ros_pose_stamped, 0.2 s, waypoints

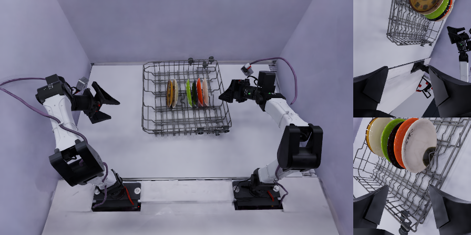R 394 -194 172, 58 67 -46, 45 -74 -50, 79. L 270 303 259, 45 -61 -66, 33 -57 75, 80. Camera -174 53 953, 50 -1 -87, -2 -100 0
right_pose: {position: {x: 0.3937, y: -0.1939, z: 0.1720}, orientation: {x: -0.847, y: -0.107, z: -0.388, w: 0.346}}
right_gripper: {position: 0.0789}
left_pose: {position: {x: 0.2696, y: 0.3026, z: 0.2591}, orientation: {x: 0.875, y: 0.250, z: 0.144, w: 0.389}}
left_gripper: {position: 0.0797}

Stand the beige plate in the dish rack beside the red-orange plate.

right_pose: {position: {x: 0.3608, y: -0.2274, z: 0.2016}, orientation: {x: -0.842, y: -0.132, z: -0.389, w: 0.350}}
right_gripper: {position: 0.0793}
left_pose: {position: {x: 0.2693, y: 0.3025, z: 0.2596}, orientation: {x: 0.876, y: 0.249, z: 0.142, w: 0.388}}
left_gripper: {position: 0.0798}
